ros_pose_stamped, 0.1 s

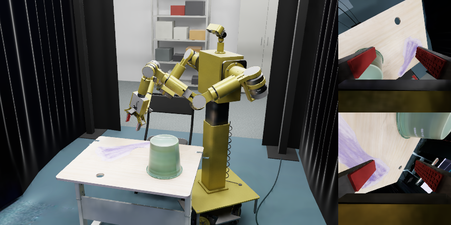R 530 -51 207, 40 53 -75, 8 79 60, 81. L 645 205 310, 21 -29 -93, 45 -82 36, 81. Camera 978 1745 959, -32 -88 -34, -94 34 0
right_pose: {position: {x: 0.5301, y: -0.0510, z: 0.2065}, orientation: {x: 0.103, y: 0.929, z: 0.305, w: 0.181}}
right_gripper: {position: 0.0807}
left_pose: {position: {x: 0.6450, y: 0.2051, z: 0.3100}, orientation: {x: 0.951, y: 0.248, z: 0.065, w: 0.171}}
left_gripper: {position: 0.0805}

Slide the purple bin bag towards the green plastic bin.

right_pose: {position: {x: 0.5396, y: -0.0688, z: 0.1499}, orientation: {x: 0.059, y: 0.943, z: 0.239, w: 0.223}}
right_gripper: {position: 0.0829}
left_pose: {position: {x: 0.6437, y: 0.2081, z: 0.3073}, orientation: {x: 0.950, y: 0.253, z: 0.061, w: 0.170}}
left_gripper: {position: 0.0826}
